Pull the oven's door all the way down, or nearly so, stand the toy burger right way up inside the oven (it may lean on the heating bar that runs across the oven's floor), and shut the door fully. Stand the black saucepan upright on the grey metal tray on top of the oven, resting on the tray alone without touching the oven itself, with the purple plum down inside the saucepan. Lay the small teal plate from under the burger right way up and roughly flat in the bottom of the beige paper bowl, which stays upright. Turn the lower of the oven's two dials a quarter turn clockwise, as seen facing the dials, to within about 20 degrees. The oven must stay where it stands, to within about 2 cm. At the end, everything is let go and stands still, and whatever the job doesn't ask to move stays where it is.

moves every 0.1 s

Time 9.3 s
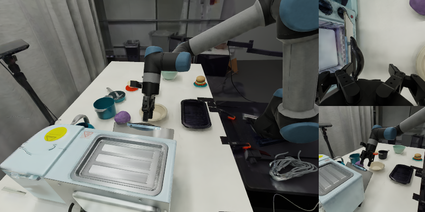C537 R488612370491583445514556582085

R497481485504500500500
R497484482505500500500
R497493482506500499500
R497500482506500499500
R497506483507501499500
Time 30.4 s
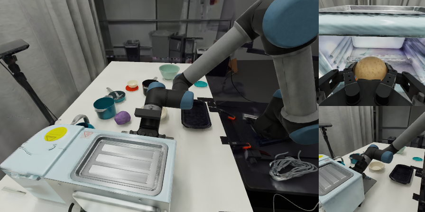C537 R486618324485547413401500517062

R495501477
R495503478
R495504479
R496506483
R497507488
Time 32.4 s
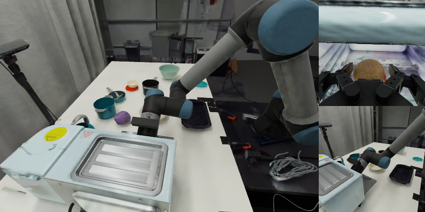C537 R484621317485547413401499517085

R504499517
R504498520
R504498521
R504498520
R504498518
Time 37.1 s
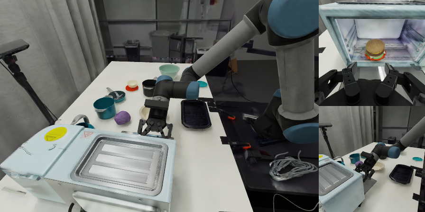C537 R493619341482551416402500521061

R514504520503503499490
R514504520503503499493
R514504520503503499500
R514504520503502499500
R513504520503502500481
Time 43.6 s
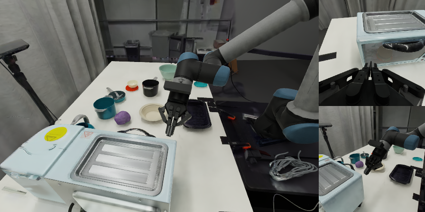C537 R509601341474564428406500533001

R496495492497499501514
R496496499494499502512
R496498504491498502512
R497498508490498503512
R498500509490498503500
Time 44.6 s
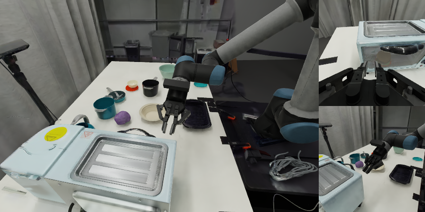C537 R508599343474552419405500530020

R499501507493499501500
R498501506494499501500
R498501505495499501500
R498501505495499501509
R498501505496499501509
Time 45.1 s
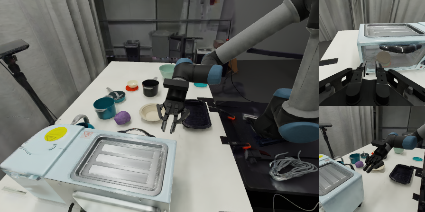C537 R508599345475547415404500529021

R498500505496499501509
R498500504496499501509
R498500504496499501500
R498500504496499501500
R498500505496499501500
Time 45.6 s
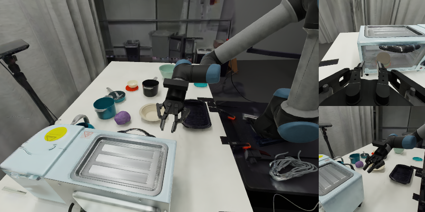C537 R508599346475543413404500528030

R498500505496499501500
R498500505496499501500
R498500505496499501500
R497500504496499501500
R498500503497500501500
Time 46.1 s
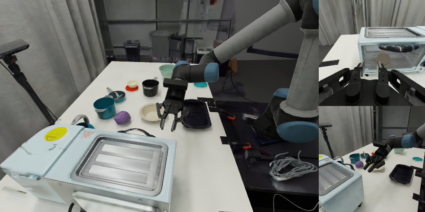C537 R507599347476540412404500527030

R498500502
R498500502
R498501501
hold
hold
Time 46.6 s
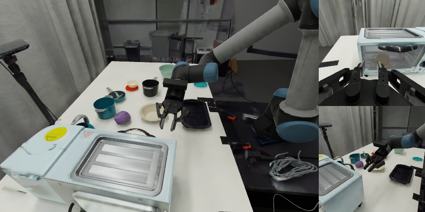C537 R507599347475538411404500527030

hold
hold
R494499501
R480499504499499501500
R458499508
R434502512497499501500
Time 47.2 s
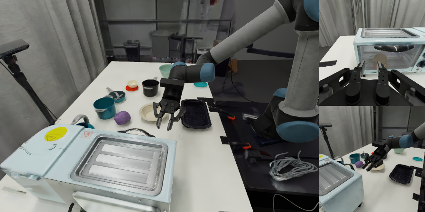C537 R502599349475538411404500527030

R412507515495499501500
R395514516494498502500
R386522515493498502500
R384530512493498502500
R389536509493498502500
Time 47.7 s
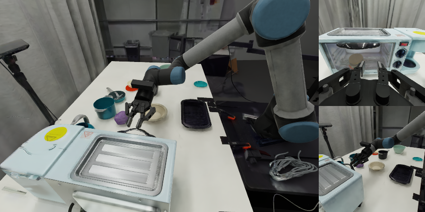C537 R471603354476532408403500526030

R401539505494498501500
R418537501495498501500
R440530499496498501500
R462521498497499500500
R479513497
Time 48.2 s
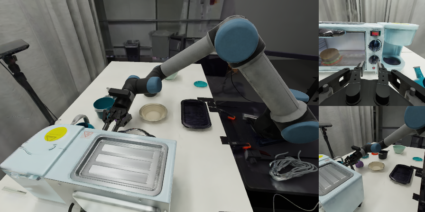C537 R449613355477527407403499524030

R490507497
R496503497
R499501497
R500500497
R500500498
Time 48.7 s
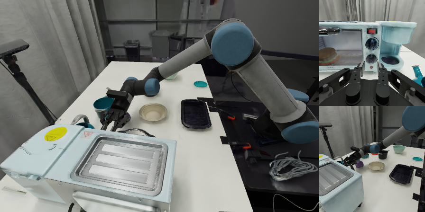C537 R446614355477526406403500524030

hold
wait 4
R499503495
R497505490
R496507485
R495509481
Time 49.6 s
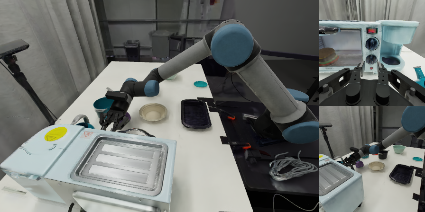C537 R446615352477526406403500524030

R495509479
R495510478500501500500
R496508482
R496508482
R496507482
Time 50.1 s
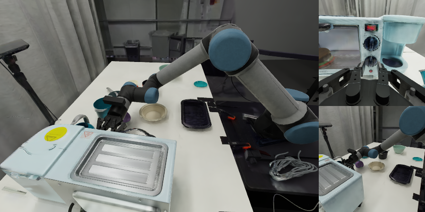C537 R444617347476526406403500524030

R497506486500501500470
R498504490500500500470
R499503494500500500470
R500502497
R500501498500500500481
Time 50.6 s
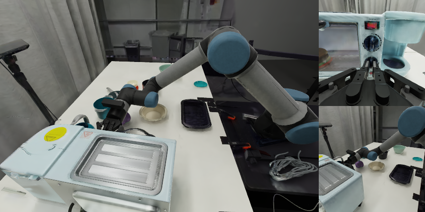C537 R444619344476526406403500525008

R500501499500500500492
R500501499500500500492
R500501499500500500492
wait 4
R500501499494506478492
R500501499489512456492
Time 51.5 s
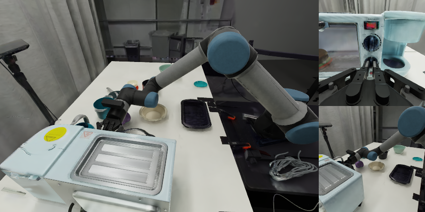C537 R444619344476526406404505526008

R500501499483518436492
R501501499480522422492
R501501499478524415492
R501501499477525411492
R501501499476526407491
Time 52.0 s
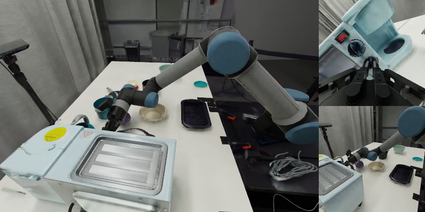C537 R444619344476526406439571535009

R501501499475526404491
R501501499480521423491
R501501499485516442491
R501501499490511461518
R501501499494506478518
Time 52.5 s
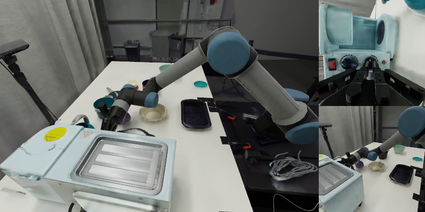C537 R444619344476526406506597525008

R501501499497503489518
R501501499498501495518
R501501499499500497512
hold
hold
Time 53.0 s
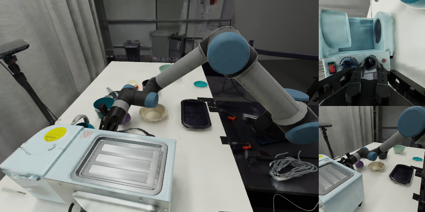C537 R444619343476526406514596523026

hold
hold
hold
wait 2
R501497506501501501500
R502495512502501501500
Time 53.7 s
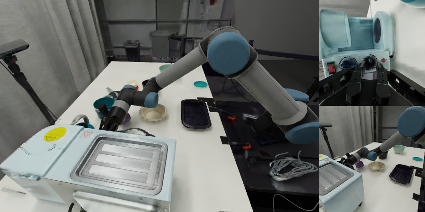C537 R444619343477526406514596523026

R503494516
R503489518508502498509
R503485519512503496509
R502481517518505493519
R502479515523506491519
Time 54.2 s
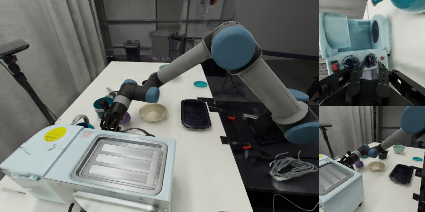C537 R445617347476532408517594529033

R501477514526507489522
R501476513527508488520
R500475512528508488523
R500474512528508488520
R500473512528508488523
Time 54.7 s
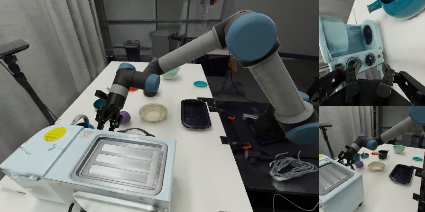C537 R446612351476561424533578553059

R500472512529508488520
R500472511529508488523
R500471511529508488520
R500476509522506492513
R500481507515504495510
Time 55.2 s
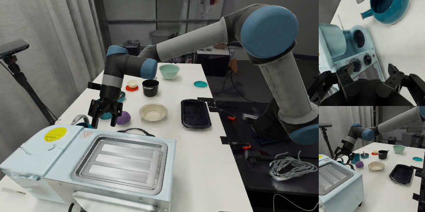C537 R446606354481582447547555569083

R499486505509502498500
R499490503504501500500
R499492502
R499492501
R499493501
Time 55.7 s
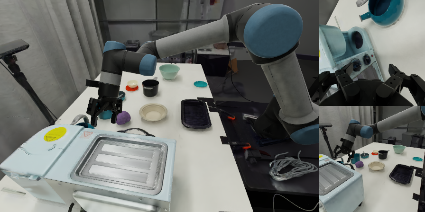C537 R446604354482585451549551571085

R499495501
R499497500
hold
hold
hold
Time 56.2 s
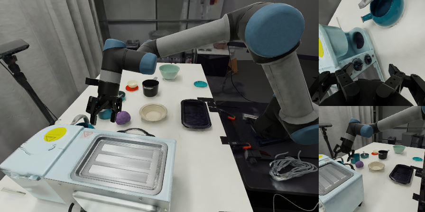C537 R446602355481585451548551571085

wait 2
R500505506502500499500
R499515523507502496500
R498527547515504493500
R499540574523507489500
R502547598530509485500
R506549613533510483500
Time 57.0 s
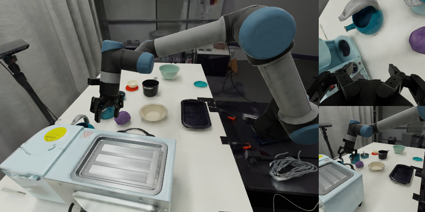C537 R446610369485593467555535576085

R510545617534510482500
R512538608531509484500
R512528586525507487500
R509519559517504491500
R506513536510502494500
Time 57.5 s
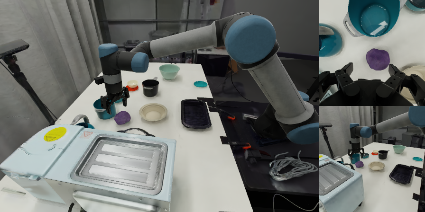C537 R448619397497600495564505577085

R504509519505501496500
R502506510502501498500
R502505506
R502505504
R501504503
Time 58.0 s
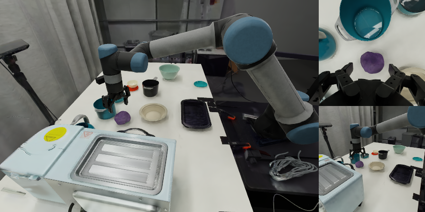C537 R448620401499600500564501577085

R501504501
R501503500
R501502499
hold
hold
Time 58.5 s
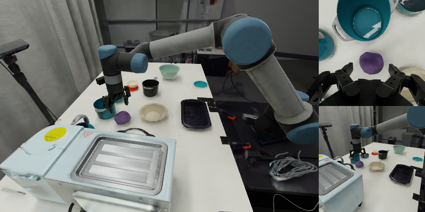C537 R449621402500600500565500576085

hold
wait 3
R502504498500492500500
R504509497500485500500
R505514496500481500500
R505518496500480500500
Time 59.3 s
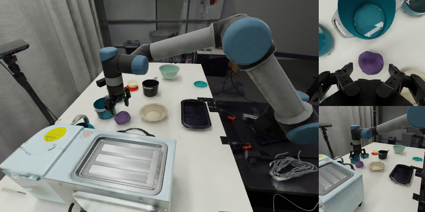C537 R450623401500600500558500582085

R505520496500480500500
R505520496500482500500
R504521496500486500500
R503522497500490500500
R502521498500494500500
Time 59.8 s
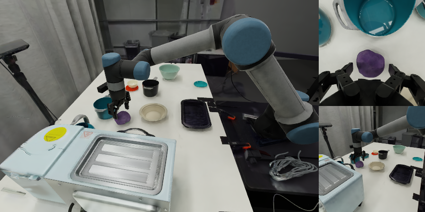C537 R451629400500600500543500590085

R501519498500496500500
R501514498500498500460
R500510498500499500460
R500506499500499500460
R500504499
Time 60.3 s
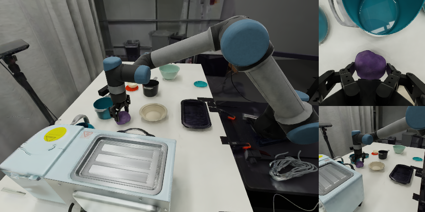C537 R451633400500600500542500591067

R500503499500499500460
R501503499500499499460
R501503499500499499460
R501502499500500499460
hold
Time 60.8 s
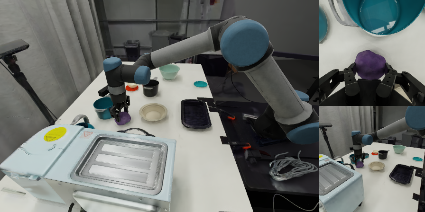C537 R451633400500600500541500591061

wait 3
R500495499
R500488499
R500483500
R500477500
R499473500
R499470501
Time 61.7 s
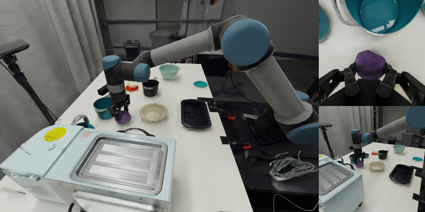C537 R452630400502600499541500591061

R498474501
R498479501
R498484501
R498487501
R498489501
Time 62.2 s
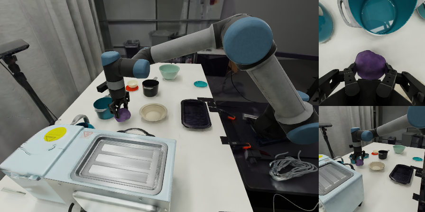C537 R452626400502600499541500591061

R498490501
R498493501
R499496500
hold
hold
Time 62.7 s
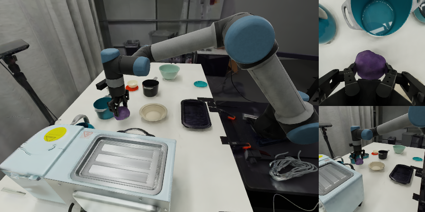C537 R451624400500600500541500591061

R500502500
R500503500
R500503500
R500502500
R500502500
R500502500
R500502500
R500502500
R500502500
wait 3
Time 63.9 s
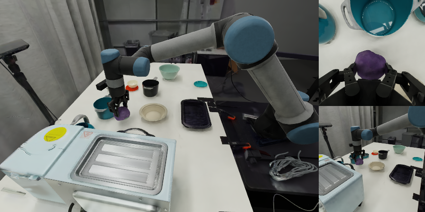C537 R451624400501600500541500591061

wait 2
R501498504500501500490
R503495514500507500490
R506490530500515500490
R511483550500526500490
R517475569500536500490
R524469586500546500490
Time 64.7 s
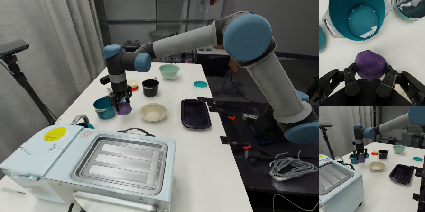C537 R453622410501600500557500582061

R532464599500554500490
R539461607500559500490
R546459612500563500490
R552458612500565500490
R542467585500550500490
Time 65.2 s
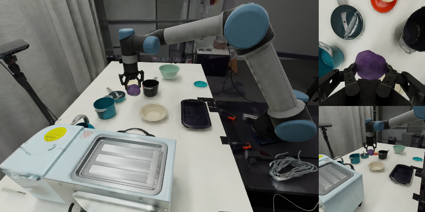C537 R464611441500600500594500535061

R545468581500549500490
R546469576500547500490
R548469575500548500490
R548471570500546500490
R543475559500540500490
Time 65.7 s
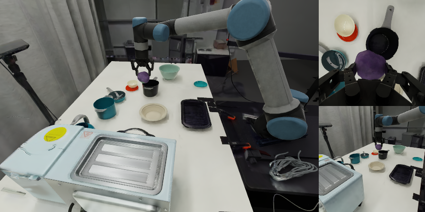C537 R476602464500600500599500486061

R534480544500530500490
R524486528500520500490
R515491516500511500490
R509494508500506500490
R506496504500503500490
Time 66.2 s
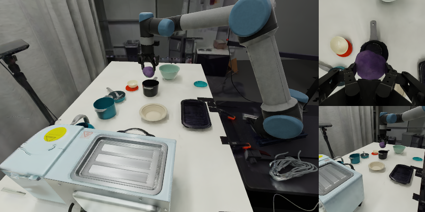C537 R483599473500600500594500467061

R504497502
R504497501
R503498500
R502498500
hold
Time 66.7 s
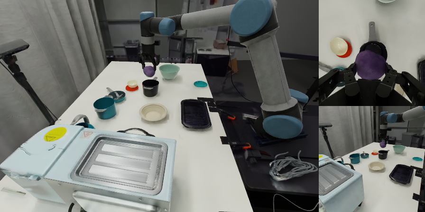C537 R484598473500600500594500465061

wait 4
R500507500
R500513500
R500518500
R500523500
R501526500
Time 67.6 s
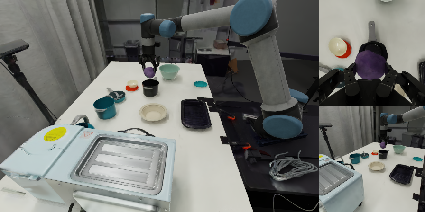C537 R484601473500600500594500465061

R501528500
R501528501
R501527501
R501527501
R501528501
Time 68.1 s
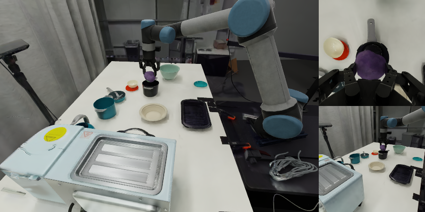C537 R484607473500600500594500465061

R501529500
R501529500
R501529500
R501529501
R501529501
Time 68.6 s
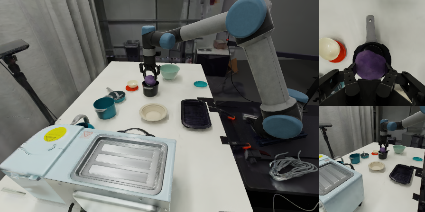C537 R484614473500600500594500465061

R501528501
R501528501
R502528500
R502528500
R501522500500500500514
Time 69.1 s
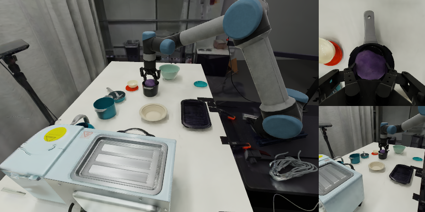C537 R485622474500600500594500465061

R501517500500500500507
R501512500500500500507
R500508500500500500507
R500506500500500499507
R500505501
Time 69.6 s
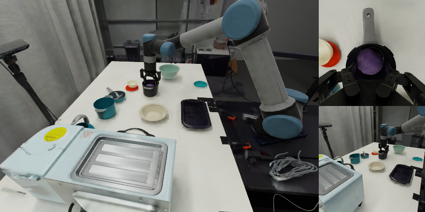C537 R485625474500600500594500465068

R500504500
R500503500
hold
hold
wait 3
R500494499500500501493
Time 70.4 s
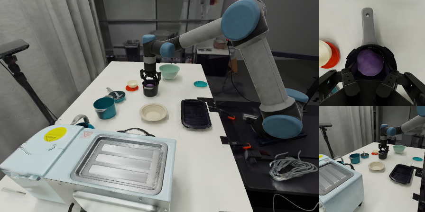C537 R485626474500600500594500465068

R500488499500500501493
R501483499500500501493
R502478498501500503476
R503475498501500504480
R506474498502500505469
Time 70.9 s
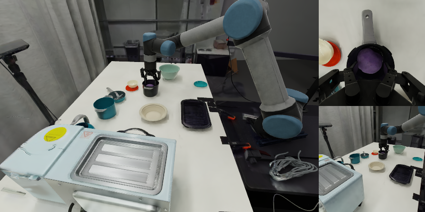C537 R485622473499600500594501465056

R509475497502500506469
R500500500500500500479
R500500500500500500486
R498503501
hold
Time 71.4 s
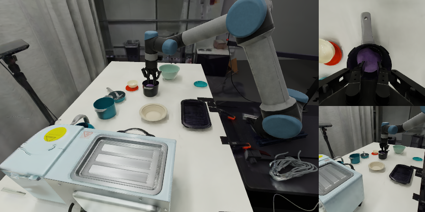C537 R486621473498600501594502465030

hold
R499498499
R503493498500500501495
R506488496501500503495
R510484495501499504495
